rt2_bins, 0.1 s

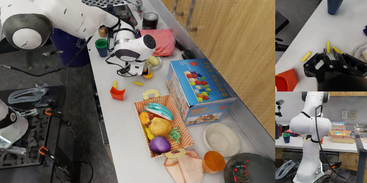R 558 301 19, -33 37 -87, 76 65 -2, 33. Camera 539 -469 800, 8 62 -78, 99 -12 0

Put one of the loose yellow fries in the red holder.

0 128 128 128 127 128 127 170
